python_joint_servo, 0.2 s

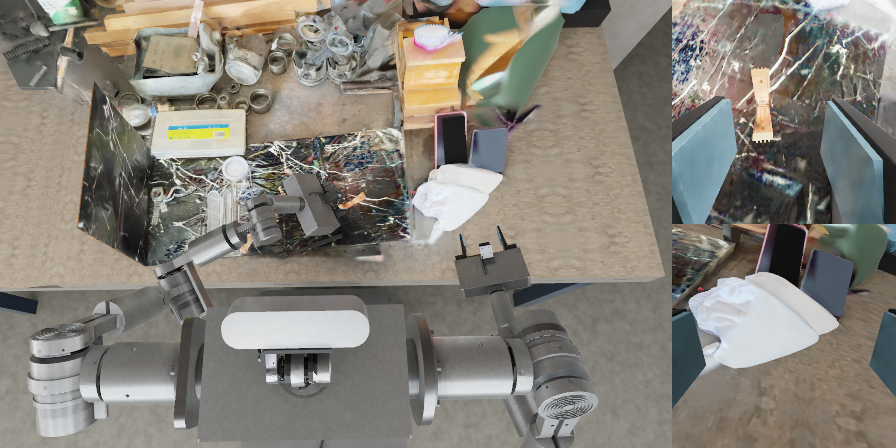R joints 59 -85 72 118 -46 -25 -153, 312 -409 137, 93 1 -37, 13 -95 29, 82. L joints -114 -104 155 -86 -14 65 -3, 419 -54 105, 27 -62 -73, -92 -39 -1, 42. Camera -8 -44 1207, 32 0 -95, -2 -100 0
right.servo_j([1.025, -1.476, 1.262, 2.061, -0.802, -0.439, -2.672])
right.gripper.move(0.082)
left.servo_j([-1.987, -1.814, 2.697, -1.503, -0.248, 1.137, -0.048])
left.gripper.move(0.042)

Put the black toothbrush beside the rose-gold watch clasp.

left.servo_j([-1.900, -1.736, 2.694, -1.606, -0.230, 1.129, -0.009])
